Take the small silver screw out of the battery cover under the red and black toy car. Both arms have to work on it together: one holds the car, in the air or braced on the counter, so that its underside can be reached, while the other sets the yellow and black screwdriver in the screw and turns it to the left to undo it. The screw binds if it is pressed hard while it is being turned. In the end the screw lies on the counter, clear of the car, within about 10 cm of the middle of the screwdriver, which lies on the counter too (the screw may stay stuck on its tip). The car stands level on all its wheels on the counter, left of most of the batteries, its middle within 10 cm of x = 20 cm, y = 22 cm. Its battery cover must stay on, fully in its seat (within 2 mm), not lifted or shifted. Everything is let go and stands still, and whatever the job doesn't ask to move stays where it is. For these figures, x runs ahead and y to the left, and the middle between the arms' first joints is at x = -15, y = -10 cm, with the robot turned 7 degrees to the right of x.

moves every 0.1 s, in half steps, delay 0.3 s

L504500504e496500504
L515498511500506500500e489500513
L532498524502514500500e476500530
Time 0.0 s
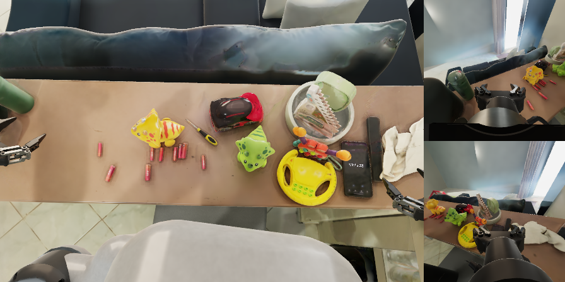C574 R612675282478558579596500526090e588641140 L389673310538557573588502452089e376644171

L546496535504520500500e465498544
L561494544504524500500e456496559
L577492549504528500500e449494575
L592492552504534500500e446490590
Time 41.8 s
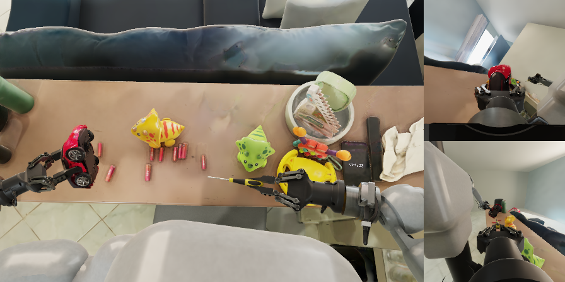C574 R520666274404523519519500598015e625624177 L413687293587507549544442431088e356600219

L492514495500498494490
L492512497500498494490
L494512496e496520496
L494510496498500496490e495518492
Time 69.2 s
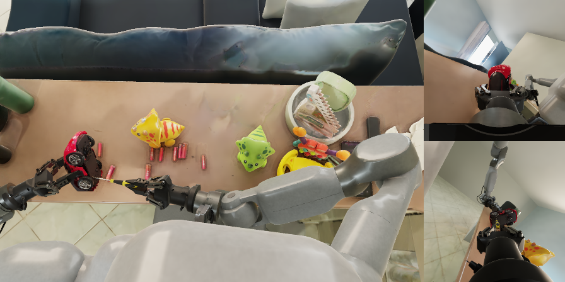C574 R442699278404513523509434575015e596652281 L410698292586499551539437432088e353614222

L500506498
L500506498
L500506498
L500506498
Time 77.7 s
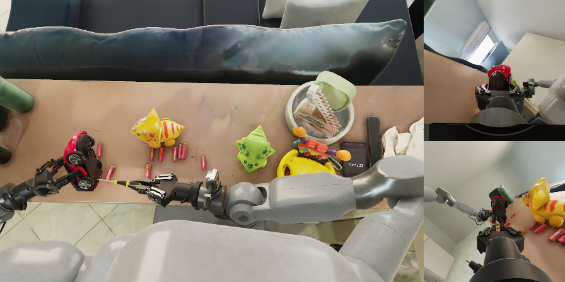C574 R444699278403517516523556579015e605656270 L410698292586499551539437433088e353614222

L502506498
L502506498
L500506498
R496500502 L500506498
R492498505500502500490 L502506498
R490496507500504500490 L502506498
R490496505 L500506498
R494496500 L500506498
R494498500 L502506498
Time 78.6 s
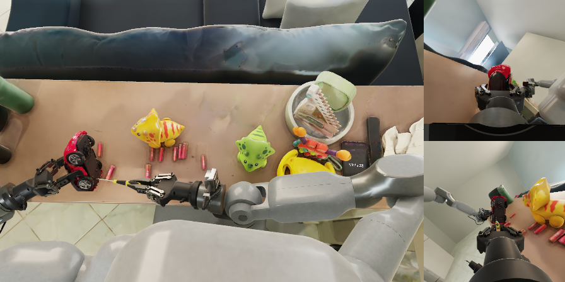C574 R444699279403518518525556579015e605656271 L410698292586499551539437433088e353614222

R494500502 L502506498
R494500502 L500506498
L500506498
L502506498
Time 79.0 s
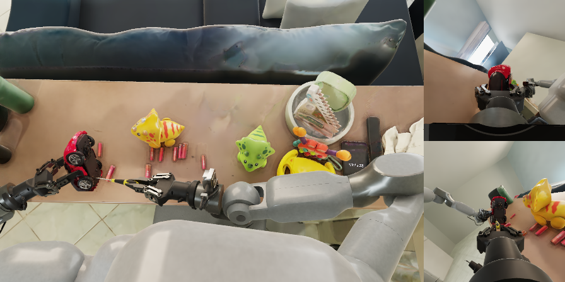C574 R442698279403517517524556579015e604657271 L410698292586499551539437433088e353614222

L502506498
L500506498
L500506498
L502506498
L502506498
R500500502 L500506498
R500498504 L500506498
L502506498
L502506498
L500506498
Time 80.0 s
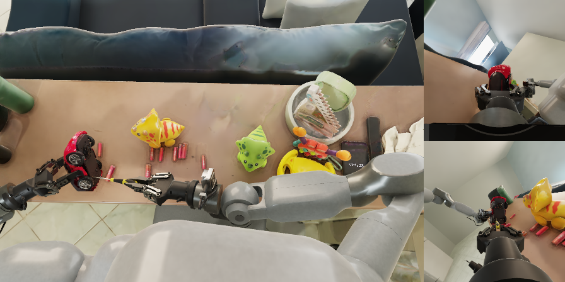C574 R442698279403517518525556579015e603657272 L410698292586499551539437433088e353614222

L500506498
L502506498
L502506498
L500506498
L500506498
R500502500 L502506498
R498502500 L502506498
L500506498
R496502500 L500506498
L502506498
L502506498
L500506498
L500506498
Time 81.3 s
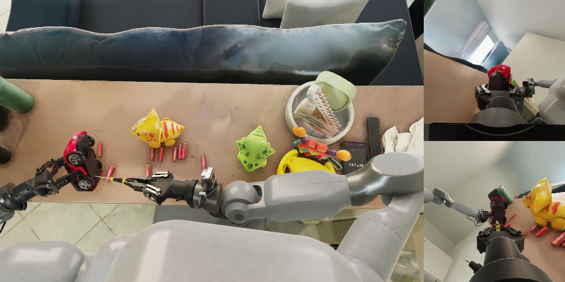C574 R442698280403517518525556579015e603657272 L410698292586499551539437433088e353614222

L502506498
L502506498
L500506498
L500506498
R498498498 L502506498
R498498498 L502506498
R498496498516498497490 L500506498
R498496496534496494490 L500506498
R500498496540494491490 L502506498
R500500496538494494490 L502506498
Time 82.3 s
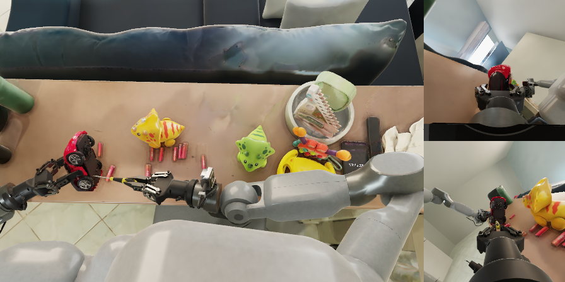C574 R441699280403517518525554580015e603657272 L410698292586499551539437433088e353614222

R500500496540492493490 L500506498
R500502496540492491490 L500506498
R500502498522496495490 L502506498
R502502496506498498490 L502506498
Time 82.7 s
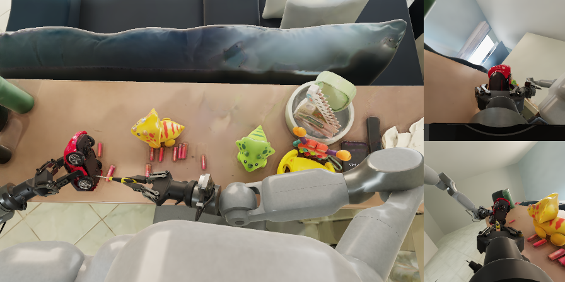C574 R441698280403517520524529593015e601656274 L410698292586499551539437433088e353614222

R502500496 L500506498
L500506498
L502506498
L502506498
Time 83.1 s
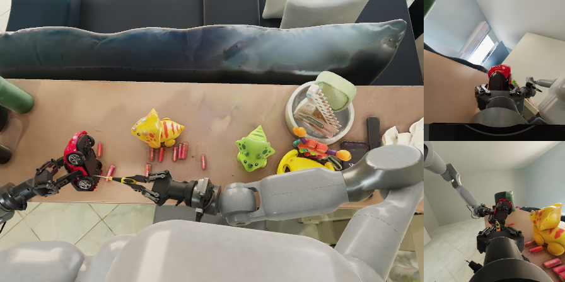C574 R441698280403517520523516596015e601655275 L410698292586499551539437433088e353614222

L500506498
L500506498
L500506498
R504502498 L500506498
R508500497 L502506498
R504502498 L500506498
L500506498
R500500504 L500506498
R500500506 L500506498
R498500506 L500506498
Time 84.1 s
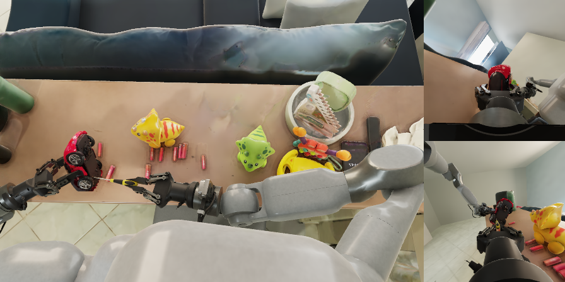C574 R442698279403517519522516596015e601654275 L410698292586499551539437433088e353614222

R498500506 L500506498
R500498506 L500506498
R500498504 L500506498
R500498504 L500506498
L500506498
L500506498
L500506498
L500506498
L500506498
R500500502 L500506498
R500498502 L500506498
L500506498
L500506498
L500506498
L500506498
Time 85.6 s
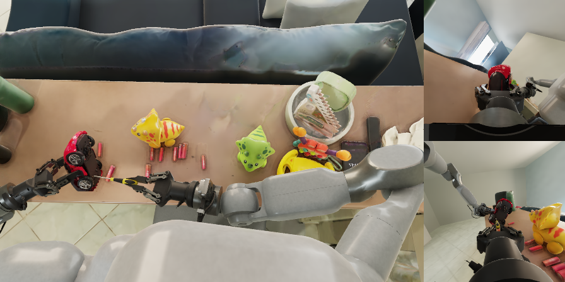C574 R442698279403517519522516596015e601654275 L410698292586499551539437432088e353614222

L500506498
L500506498
L500506498
R498500500 L500506498
R498502500 L500506498
R496502500 L500506498
R496502500 L500506498
R496502500 L500506498
R498504500 L500506498
R500504502 L500506498
R500504502 L500506498
R500504502 L500506498
L500506498
L500506498
L500506498
R504502500 L500506498
R506500498 L500506498
R506502498 L500506498
R502500494 L500506498
R500500494 L500506498
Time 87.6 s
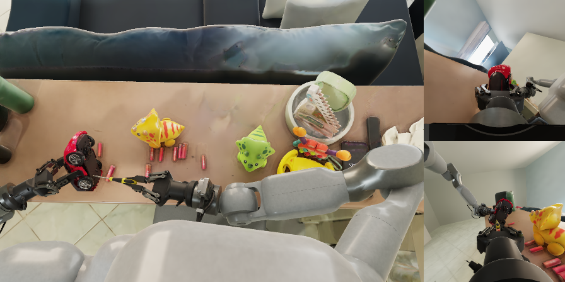C574 R441698280403517519522516596015e601654275 L410698292586499551539437432088e353614222

R500498496 L500506498
R500498496 L500506498
R500498496 L500506498
R500498496 L500506498
R500498496 L500506498
L500506498
L500506498
L500506498
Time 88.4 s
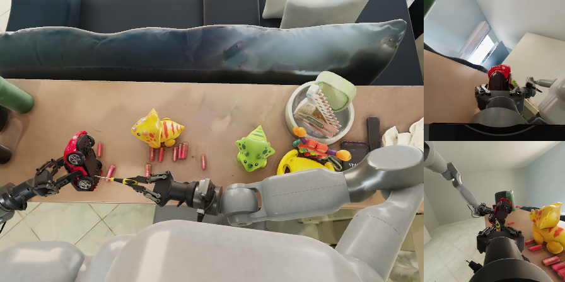C574 R442699279403517520522516596015e601655275 L410698292586499551539437432088e353614222

L500506498
R498500500 L500506498
L500506498
R496500502 L500506498
R496500502 L500506498
R498500504 L500506498
R498500504 L500506498
L502506498
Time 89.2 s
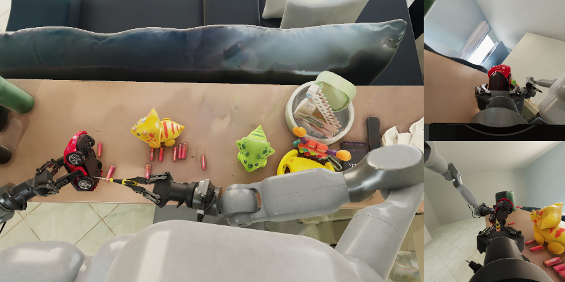C574 R441699279403517519522516596015e601655275 L410698292586499551539437432088e353614222

L502506498
L500506498
L500506498
L502506498
L502506498
R502500502 L500506498
R506500502 L500506498
R506500502 L502506498
L502506496
R500498500 L502506496
L500506498
L500506498
L500506498
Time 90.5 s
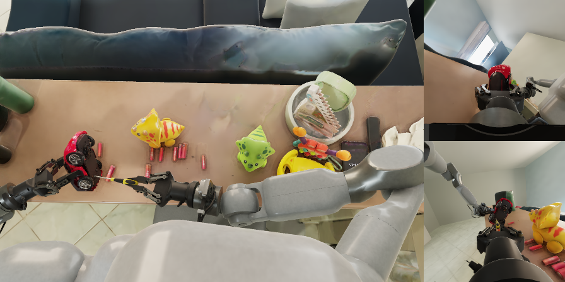C574 R442699279403517519522516596015e601655275 L410698292586499551539438432088e353614222

L500506498
L500506498
L500506498
L500506498
L500506498
R498500500 L500506498
L500506498
R496500500 L500506498
R496502500 L500506498
R496502502 L500506498
R498502502 L500506498
L500506498
L500506498
L500506498
L500506498
L500506498
L500506498
L500506498
L502506498
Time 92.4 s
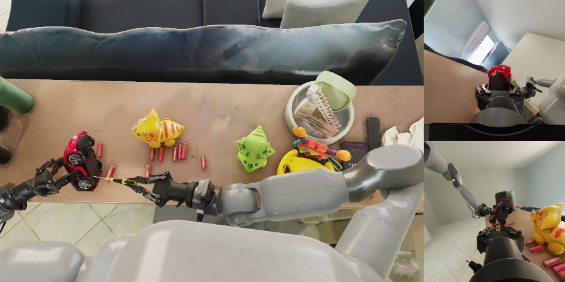C574 R441699279403517519522516596015e601655275 L410698292586499551539438432088e353614222

R500502500516498497490 L502506498
R498500500532496494490 L500506498
R500502498540494493490 L500506496
R500500496540494493490 L502506496
R500502496538494492490 L502506496
R500502498538494492490 L502506496
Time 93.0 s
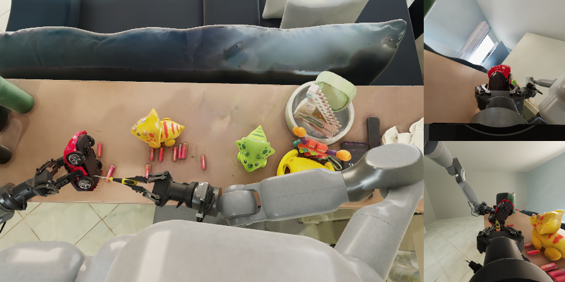C574 R441698279403516521520497598015e600654276 L410698293586499551539438432088e353614222

R502502498524496494490 L502506496
R502504498508498497490 L502506496
L502506496
L502506496
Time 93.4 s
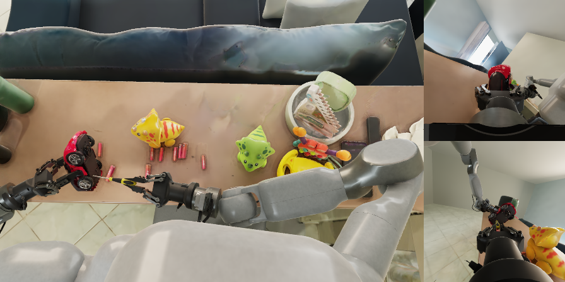C574 R441698279403515521517473595015e599653278 L410698293586499551539438432088e353614222

L502506496
L502506496
L500506496
L500506498
L502506498
R504500498 L502506496
R508500497 L500506496
R506500498 L500506498
R500500500 L500506498
R498496500 L500506498
R498496500 L500506496
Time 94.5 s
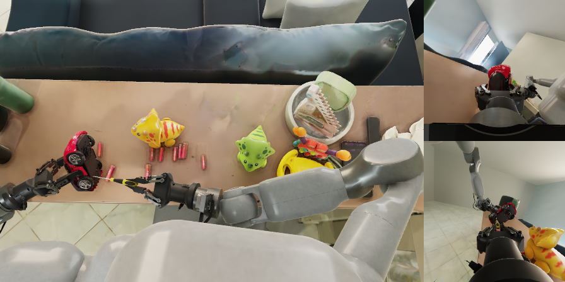C574 R442699279404516521516472595015e599652278 L410698292586499551539438432088e353614222

R498496500 L500506496
R498496500 L500506498
R498496500 L500506498
L500506496
L500506498
L500506498
L500506496
L500506496
L500506498
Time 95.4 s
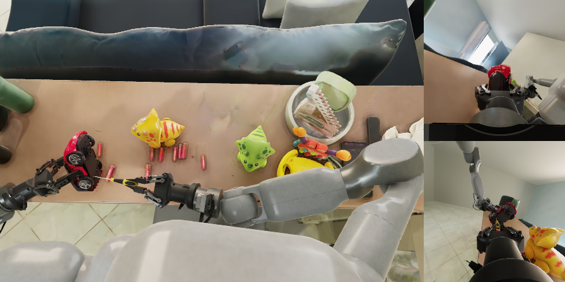C574 R442699279403516521516472595015e599652278 L410698292586499551539438432088e353614222

R498500500 L500506498
R498502500 L500506496
R496502502 L500506496
L500506498
L500506498
L502506496
L502506496
L500506498
L500506498
L502506496
L502506496
R500498500516500497490 L502506498
R498498498532498494490 L502506498
R500500494538494494490 L502506496
R500502496538494492490 L500506496
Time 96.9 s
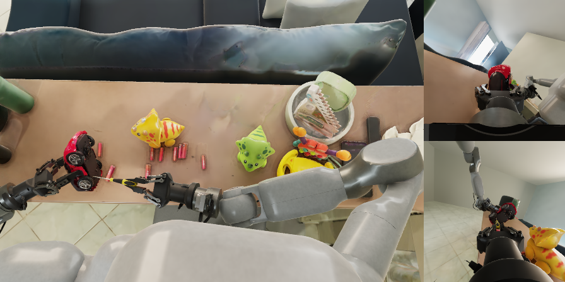C574 R441699280404515522516468593015e598652279 L410698292586499551539438432088e353614222

R502504500540496491490 L500506498
R500502498540496491490 L502506498
R502506498522496495490 L502506496
R500504500506498498490 L500506496
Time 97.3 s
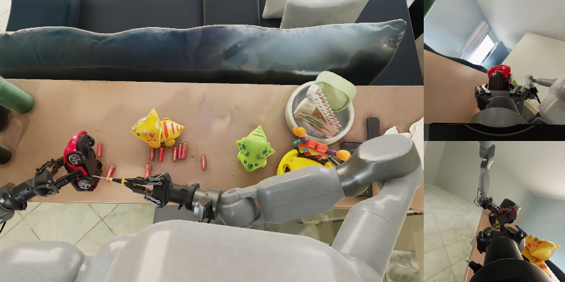C574 R441698279404514523511443581015e596651280 L410698292586499551539438432088e353614222

R502504502 L500506498
L500506498
L502506496
L502506496
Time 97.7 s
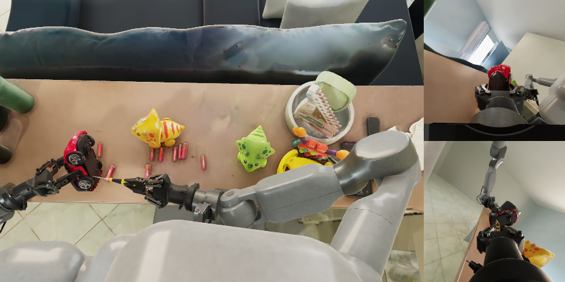C574 R441698279404513523509435576015e595651282 L410698292586499551539438432088e353614222

L500506496
L500506498
L500506498
R504502498 L500506496
R508500497 L500506496
R508500497 L500506496
R502500500 L500506498
R498500500 L500506498
L500506496
L500506496
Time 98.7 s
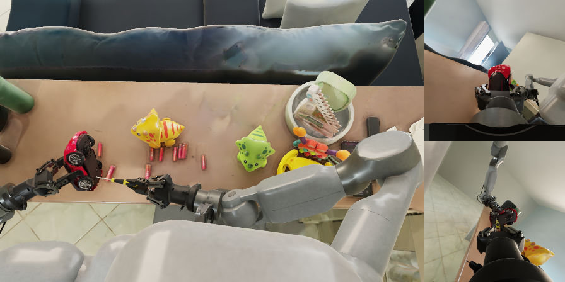C574 R442699279404514523508435575015e596650281 L410698292586499551539438432088e353614222

L500506496
L500506496
L500506496
L500506498
L500506498
L500506496
R498498502 L500506496
R496498502 L500506498
R496498502 L500506498
R496500502 L500506496
L500506496
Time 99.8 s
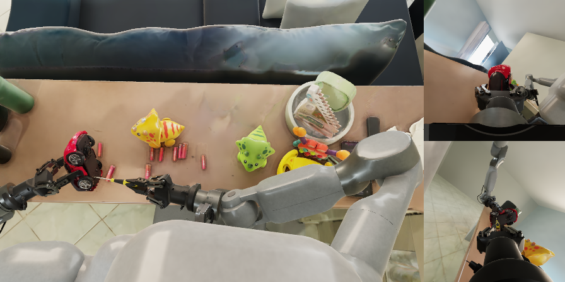C574 R442699279404514523508435575015e596650281 L410698292586499551539438432088e353614222

L500506496
L502506498
L502506498
L500506496
L500506496
L502506498
L502506498
R500500498518498497490 L500506496
R500500498534496494490 L500506496
R500500498540496493490 L502506496
R500500498540496491490 L502506496
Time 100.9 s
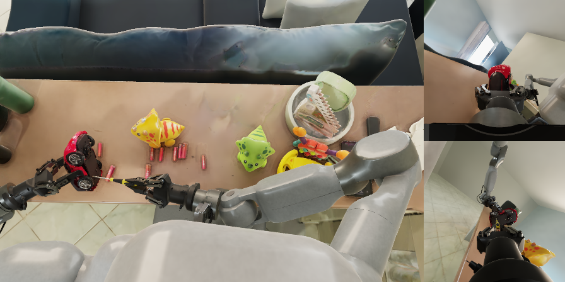C574 R441699279404514523508433574015e595650282 L410698293586499551539438432088e353614222

R500500498538494492490 L502506496
R500500498540494491490 L502506496
R500500498524496494490 L502506496
R500502498506498500490 L502506496
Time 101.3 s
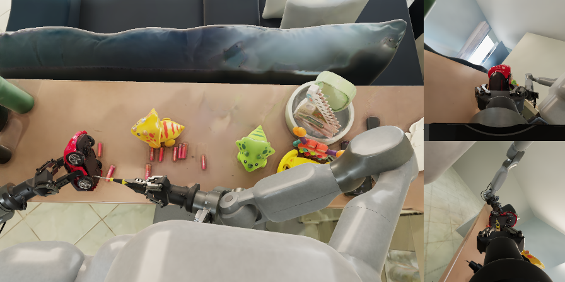C574 R441699279404512524503415553015e593649284 L410698293586499551539438432088e353614222

L502506496
L502506496
L502506496
L502506496
